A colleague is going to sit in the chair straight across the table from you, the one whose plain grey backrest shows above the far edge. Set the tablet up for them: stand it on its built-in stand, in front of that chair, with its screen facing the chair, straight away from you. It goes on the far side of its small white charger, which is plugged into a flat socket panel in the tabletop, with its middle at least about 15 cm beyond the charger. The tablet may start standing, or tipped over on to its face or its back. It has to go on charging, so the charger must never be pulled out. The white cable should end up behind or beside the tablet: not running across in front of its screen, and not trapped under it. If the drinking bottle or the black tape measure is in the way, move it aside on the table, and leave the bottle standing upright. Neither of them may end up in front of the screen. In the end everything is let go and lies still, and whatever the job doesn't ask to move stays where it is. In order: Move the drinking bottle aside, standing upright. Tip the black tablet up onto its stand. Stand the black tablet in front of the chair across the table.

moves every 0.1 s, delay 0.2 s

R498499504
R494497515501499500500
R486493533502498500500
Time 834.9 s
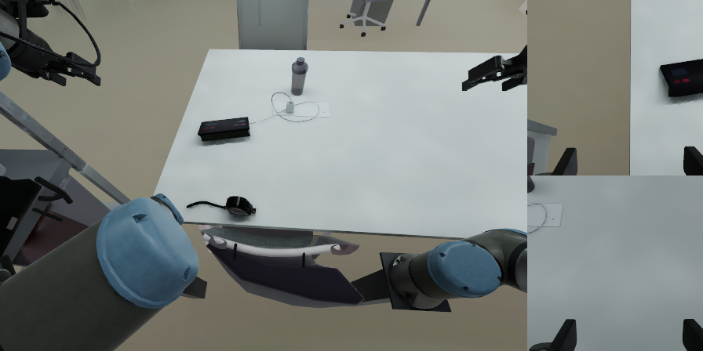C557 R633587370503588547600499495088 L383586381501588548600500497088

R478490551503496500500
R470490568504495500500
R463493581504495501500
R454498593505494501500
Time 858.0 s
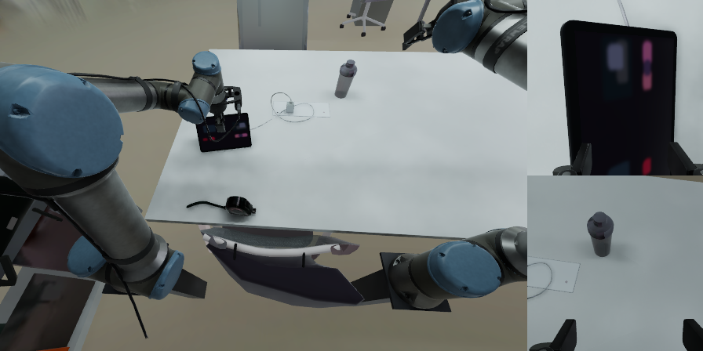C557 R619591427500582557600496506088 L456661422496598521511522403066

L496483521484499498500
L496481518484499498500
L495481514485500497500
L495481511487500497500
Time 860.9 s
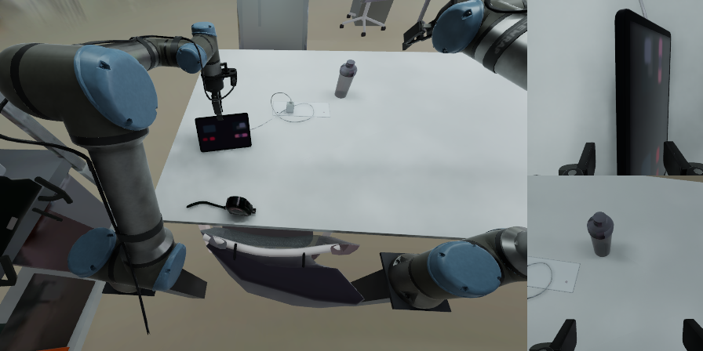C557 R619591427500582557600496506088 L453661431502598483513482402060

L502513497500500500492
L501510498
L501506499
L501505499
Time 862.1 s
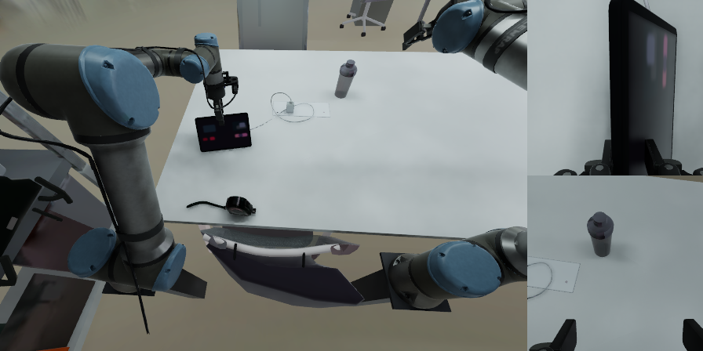C557 R619591427500582557600496506088 L453668430502598482513482402029

L501494496500500500472
L501490492
L501491492
L501491492500500500475
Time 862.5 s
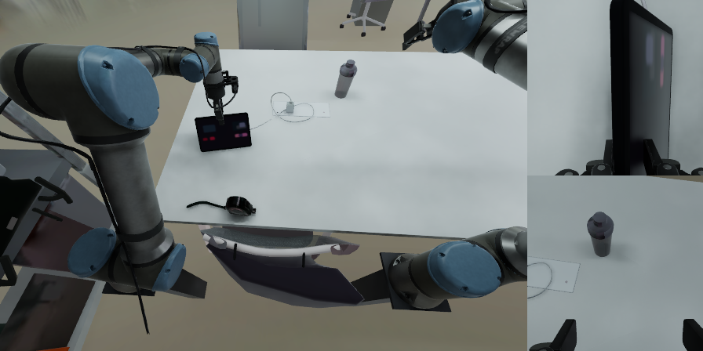C557 R619591427500582557600496506088 L453667430502598482513482402027

L501491491500500500477
L501491491500500500478
L501491491500500500480
L502490489500500500481
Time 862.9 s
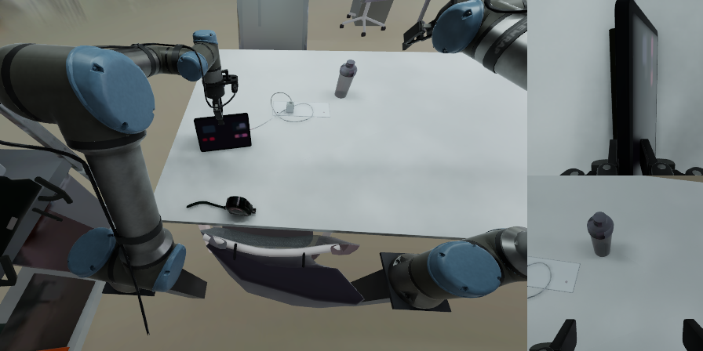C557 R619591427500582557600496506088 L454664426502598482513482403020

L502490490500500500482
L502491490501500500485
L501491489501500500486
L501491490501500500488
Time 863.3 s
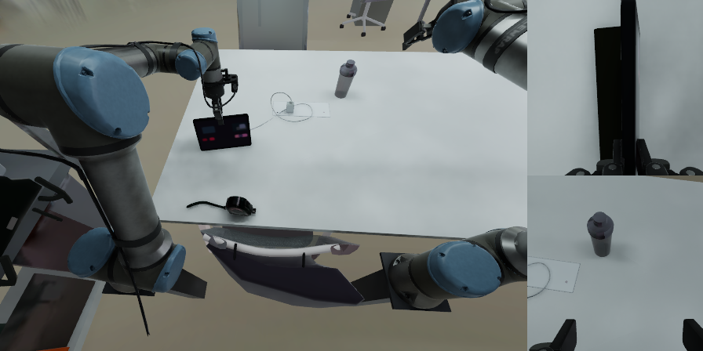C557 R619591427500582557600496506088 L454661422502598482513482403013

L501491491500500500490
L502490489500500500490
L502492490500500500490
L502491491
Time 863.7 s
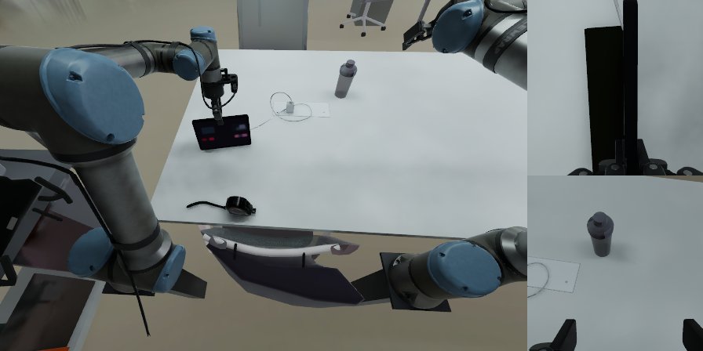C557 R619591427500582557600496506088 L455658419502598482513482402011

L502490491
L506489496502500500490
L510492504
L513494510504500500490
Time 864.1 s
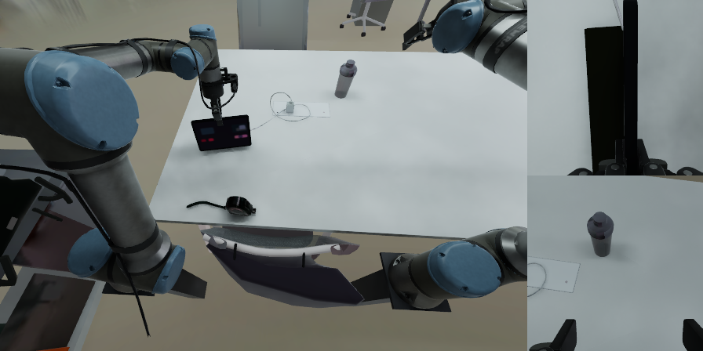C557 R619591427500582557600496506088 L455655415502598482513482402011

L513495511504500500490
L513495510504500500490
L511495510
L511495510503500500490
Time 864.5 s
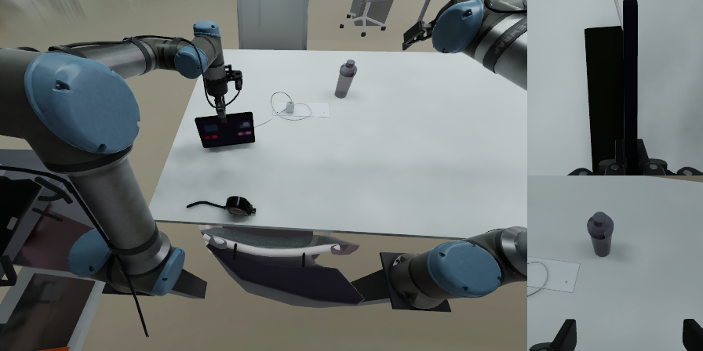C557 R619591427500582557600496506088 L460654418502599486513486402011

L512496510503500501490
L513495510504500501490
L512495510503500501490
L511495509503500500490
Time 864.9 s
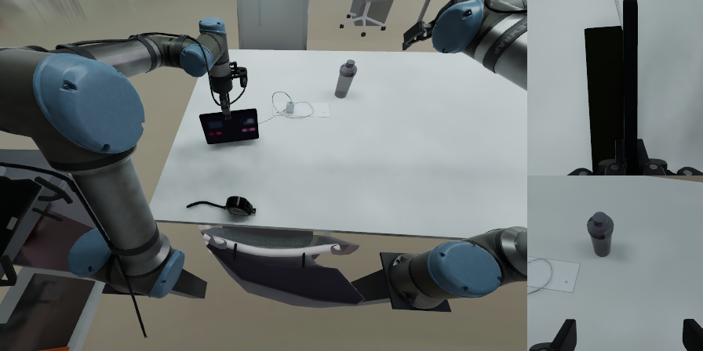C557 R619591427500582557600496506088 L464652421501599489513489401011

L510496509503500500490
L508496507
L507497507503500500490
L507497506
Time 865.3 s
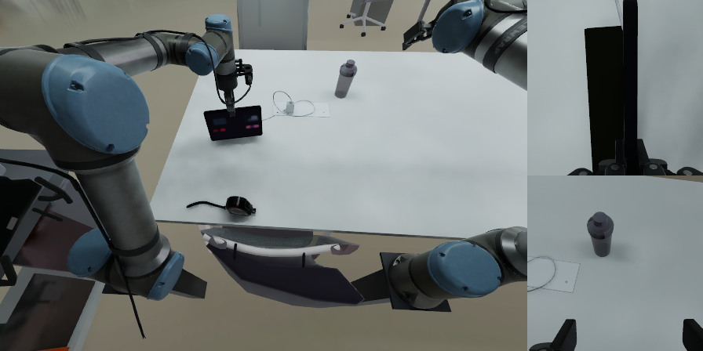C557 R619591427500582557600496506088 L468651424501600493513493401011

L507497506
L506497505501500500490
L506497504502500501490
L505497504
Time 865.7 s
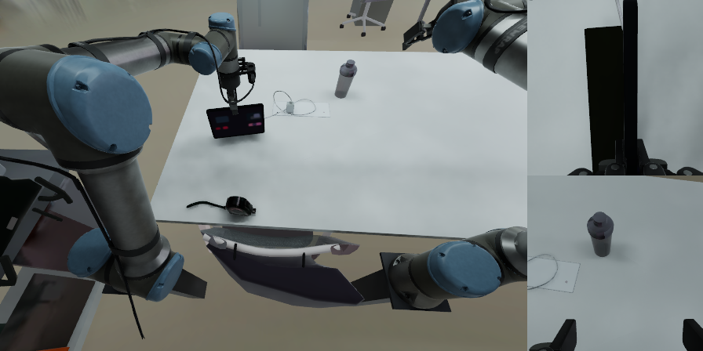C557 R619591427500582557600496506088 L470650426501600495513495401011

L505497504
L504497504501500500490
L504498503
L503498504502500500490
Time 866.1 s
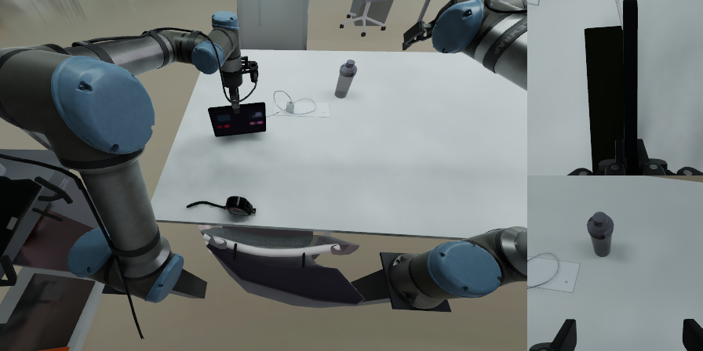C557 R619591427500582557600496506088 L472650427500600496513496401011

L503498504
L503498503
L503498502
L502498502
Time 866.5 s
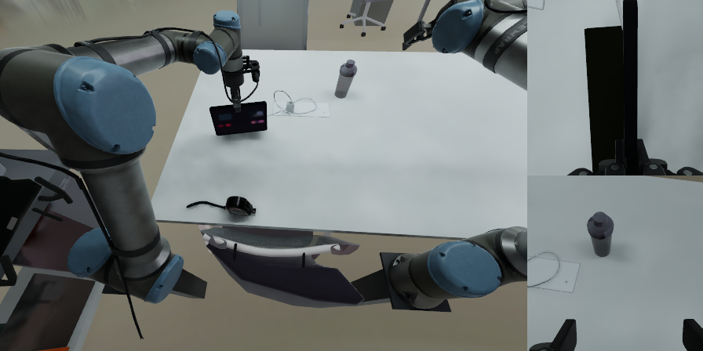C557 R619591427500582557600496506088 L473649428500600498513498401011

L502498502
L502498502
L503498502501500500490
L503498502
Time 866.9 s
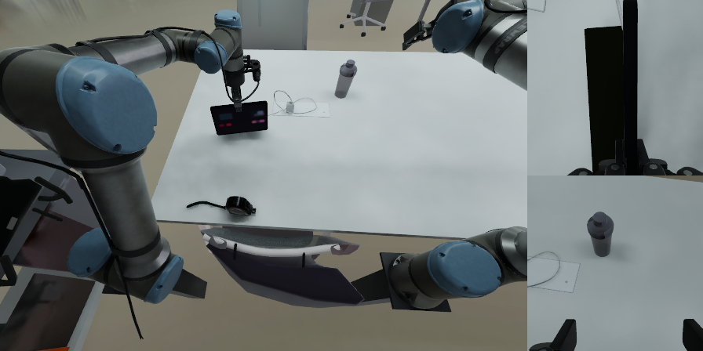C557 R619591427500582557600496506088 L474649428500600498513498401011

L503498503
L502498503
L502498502501500500490
L502498502
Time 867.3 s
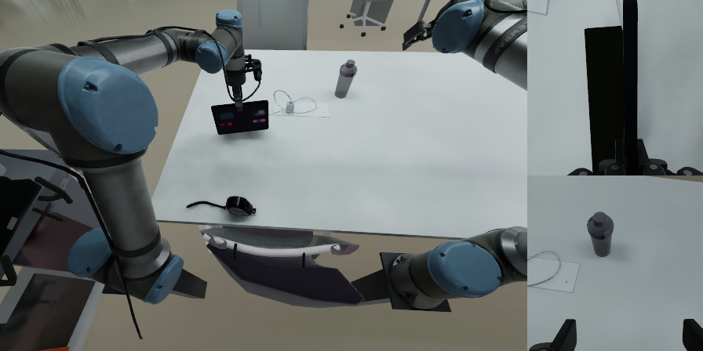C557 R619591427500582557600496506088 L475649429500600499513499401011

L501498502
L500498501
hold
hold
